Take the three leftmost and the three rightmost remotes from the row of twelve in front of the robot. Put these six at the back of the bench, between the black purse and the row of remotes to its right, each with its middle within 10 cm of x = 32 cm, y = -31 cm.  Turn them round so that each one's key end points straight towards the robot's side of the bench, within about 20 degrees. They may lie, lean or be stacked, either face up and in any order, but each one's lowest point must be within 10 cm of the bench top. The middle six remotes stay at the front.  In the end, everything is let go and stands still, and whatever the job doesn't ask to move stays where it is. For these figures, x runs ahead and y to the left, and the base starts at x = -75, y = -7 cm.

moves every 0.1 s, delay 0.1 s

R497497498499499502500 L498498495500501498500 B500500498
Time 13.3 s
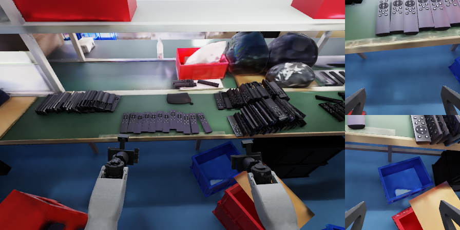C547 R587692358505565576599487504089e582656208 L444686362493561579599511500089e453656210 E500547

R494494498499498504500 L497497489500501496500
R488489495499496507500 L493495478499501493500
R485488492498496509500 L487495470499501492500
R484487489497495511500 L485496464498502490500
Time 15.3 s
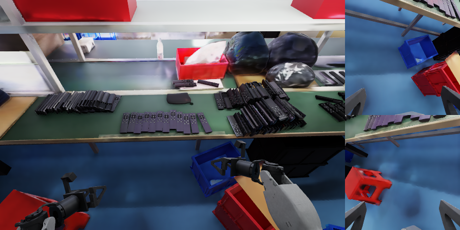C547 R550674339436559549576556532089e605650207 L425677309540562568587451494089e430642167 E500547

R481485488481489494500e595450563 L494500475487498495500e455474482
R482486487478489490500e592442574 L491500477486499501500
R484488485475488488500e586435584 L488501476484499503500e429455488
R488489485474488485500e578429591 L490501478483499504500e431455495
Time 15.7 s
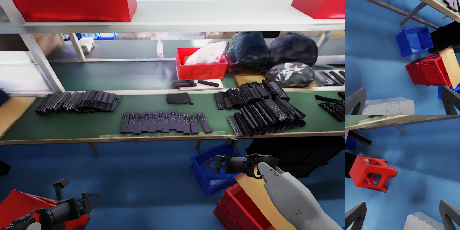C547 R541670336433566535575559531089e622642219 L423677302540569560584446505089e416633163 E500547

R493489485474488482500e568424596 L493501477482500504500e435454500
R496491485476488477500e558422598 L492501478482499506500e440456506
R498493485477488472500e547422600 L492500480482499507500e446460510
R501493485480489467500e536424599 L494500482482499507500e455466514
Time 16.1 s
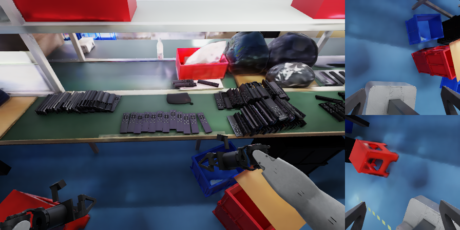C547 R535668334436574520576557530089e632633235 L421677295536581546586452517089e399621163 E500547

R503493485482489463500e526426599 L494499485483499507500e464474517
R506493486484490459500e520420604 L495498490487499508500
R508492487486490456500e520394620 L495499493489498508500
R512493489488491459500e519396610 L500500496494499504500e474477515
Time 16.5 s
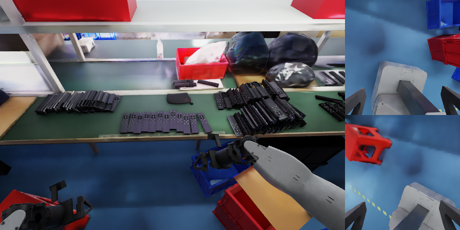C547 R531667331445583511581549531089e636625248 L418677289524593528590468529089e385611169 E500547

R516494490489492455500e513374622 L500498499495499505500e466468521
R520494491490492451500e502352630 L494498496492499509500e463456529
R524494492491493449500e493343628 L493498494491499510500e471455530
R528496493495493448500e484335627 L496495494492499508500
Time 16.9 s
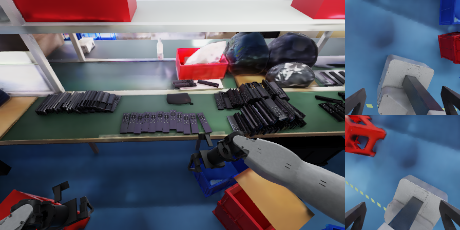C547 R525665329453588505584543535089e636615260 L420679286518597519591477533089e378603176 E500547

R534500497494495449500e480344617 L493490502496499506500
R538508499495496449500e475351610 L495489504499498503500e487457522
R540515499496497450500e468360604 L496490502499498503500e485453523
R544521502497498454500e471378592 L494492499498500503500e488464518
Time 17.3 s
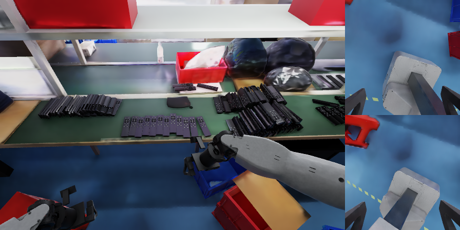C547 R520667324464593500587534537089e632607268 L418688283512598515592484535089e371601181 E500547

R548524507498499458500e475396580 L492490505
R549526510500500462500e478413568 L496491508
R548523512500501467500e482426557 L499498502
R544515514501502472500e485437546 L500499500
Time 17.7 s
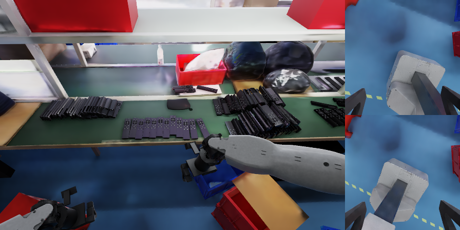C547 R523674325480598497590519539089e630595284 L416688289509598515593486535089e369596189 E500547

R538507517502502478500e488448536
R529500518503502484500e491460526
R518495516503502490500e494472517 L499498500
R504490514502501496500 L499498500
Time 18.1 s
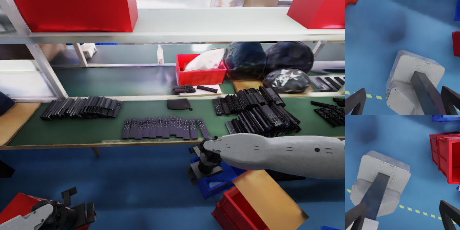C547 R533679327498600497592502538089e628585292 L417689289509598515593486535089e370597188 E500547

R497491509 L500498500
R497494503e500498501 L500496500e499498500
R499496501e503501500 L500495502
R499498501e503503499 L500498501e497502501
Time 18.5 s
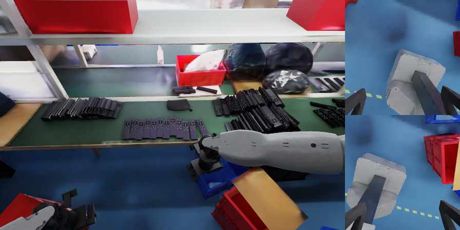C547 R531676330500600499593500537089e624581293 L414688288509599515592486535089e368595188 E500547

Re503503499
Re503503499
R499498500e504503499
R500498501e504503499
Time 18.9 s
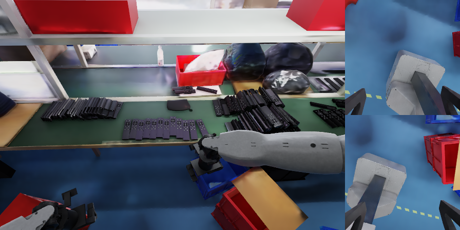C547 R531676330500600499593500537089e624581293 L414688288509598515593486535089e368595188 E500547

R500498501e504503499
R500498500e504503499
Re504503499
R500498501e504503499
R500498500e504503499
B505502498
B509503496
R500498501 B514505495
R500498501 B518506494
B519507493
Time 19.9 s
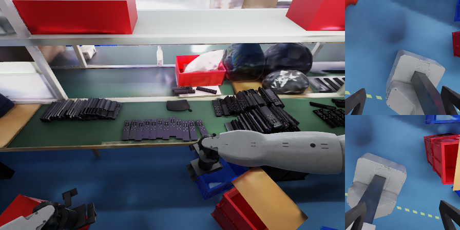C547 R534678330500600499593500538089e627583294 L417690288509598515592486536089e372597188 E500547

B519508493
B519508493
B519508493
B519508493
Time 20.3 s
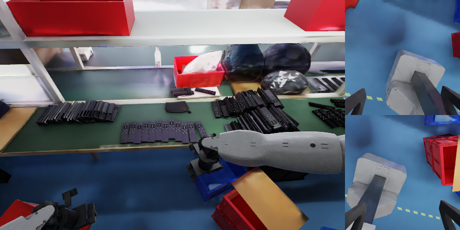C546 R535677329500600499593500537089e628582292 L418689288509598515593486535089e372597188 E500547

B519507493
B519507494
B519507494
B519508493
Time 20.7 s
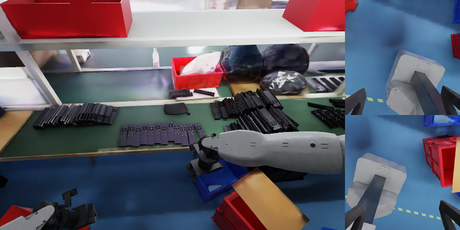C547 R534683333500600499594500535089e627588295 L417695294510598514593486533089e369602195 E500547

B519508493
B519508493
B519508493
B519508494
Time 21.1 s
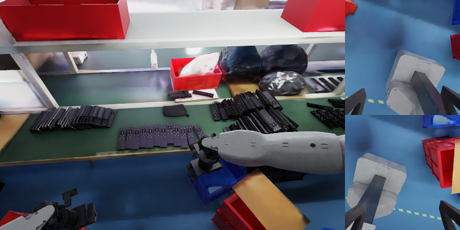C547 R531681329500600499593500537089e624586292 L414693288509598515593486535089e368600188 E500547

B519508494
B519507493
B519507493
B519507493
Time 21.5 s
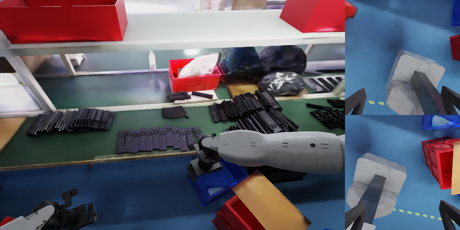C547 R537681330500600499593500536089e630586293 L420693290510598514593486534089e373600190 E500547

B519508493
B519508494
B519508493
B519508493
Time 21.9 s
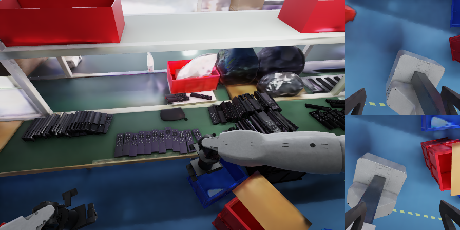C546 R532678332500600499593500537089e625584295 L416691290509598515593486535089e370598190 E500547

B519508493
B519508493
B520508494
B520507494
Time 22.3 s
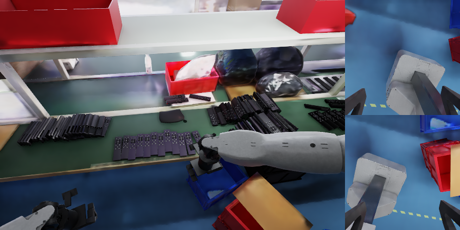C547 R531675328500600499593500538089e625580293 L415687286509598515592486536089e370594186 E500547

B519507493
B519507493
B519508493
B519508493
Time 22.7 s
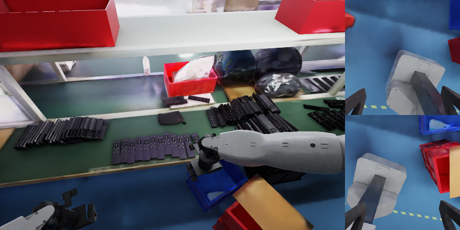C547 R538679332500600499593500536089e630584295 L421691292510598514593486534089e374598192 E500547

B519508494
B519508494
B519508493
B519508493
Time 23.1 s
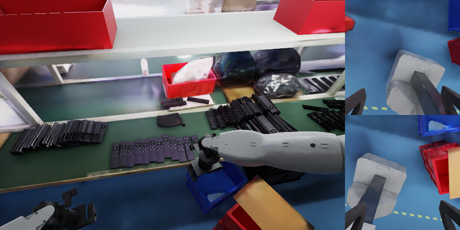C547 R532679332500600499593500537089e625584295 L416691290509598515593486535089e370599190 E500547

B519508493
B519507493
B519507494
B519507494
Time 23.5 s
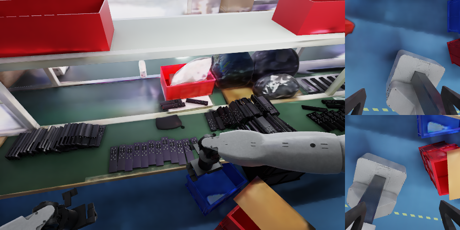C546 R537678333500600499593500537089e630583296 L420691292510598514593486534089e373598193 E500547

B519508494
B519508493
B519508493
B519508493
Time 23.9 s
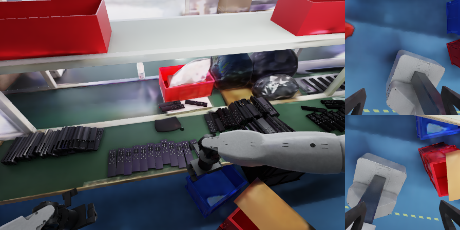C547 R532679329500600499592500538089e625584293 L416691286509598515592486536089e371598186 E500547

B519508493
B519508493
B519508494
B519508494
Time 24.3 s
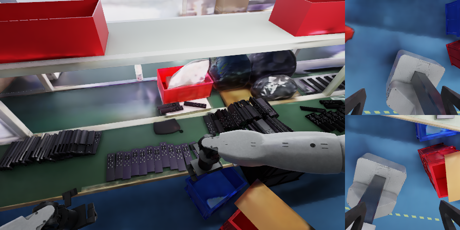C547 R532678329500600499593500537089e625583292 L415690288509598515593486535089e369598188 E500547

B519508493
B519508493
B519507493
B519507493
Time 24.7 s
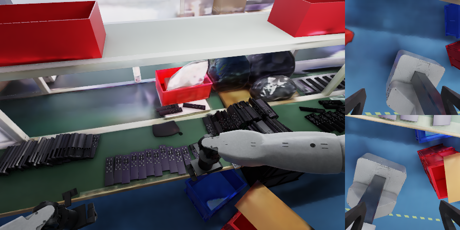C547 R534680329500600499593500538089e627585293 L417692286509598515592486536089e372599186 E500547

B519507494
B519508494
B519508493
B519508493
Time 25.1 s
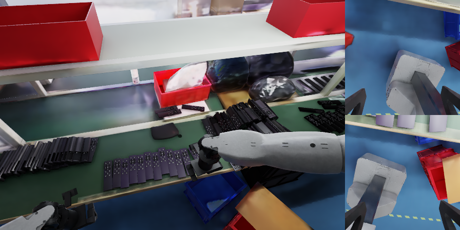C547 R532682326500600499593500536089e625587289 L416694286510598514593486534089e369601187 E500547

B519508493
B519508493
B519508494
B519508494
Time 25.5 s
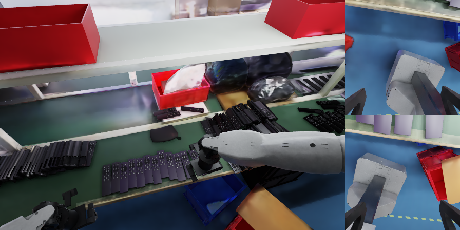C547 R533684330500600499593500536089e625589293 L416696290510598514593486534089e369603190 E500547

B519508493
B518508493
B518508493
B518508493
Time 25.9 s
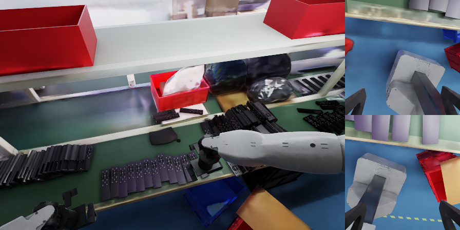C547 R532684329500600499593500537089e625589292 L415696287509598515593486535089e369604187 E500547

B519507493
B519507494
B519507494
B519508493
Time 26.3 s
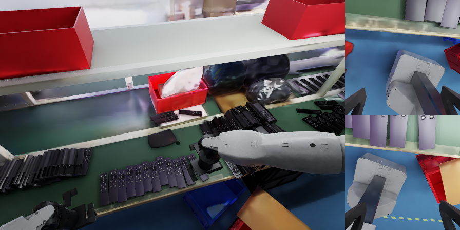C547 R536680330500600499592500538089e630585295 L420692287509598515592486536089e376599187 E500547

B519508493
B519508493
B519508493
B519508493
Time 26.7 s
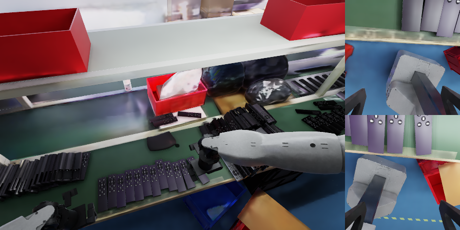C547 R532678330500600499593500536089e624584292 L415691289510598514593486534089e368598190 E500547

B519508494
B519508494
B519508493
B519508493
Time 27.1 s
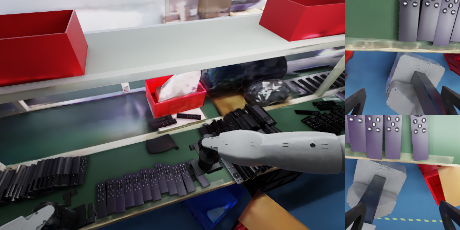C547 R531678333500600499594500535089e624584295 L414691294510598514593486533089e366598195 E500547

B519508493
B518508493
B518508494
B518508494
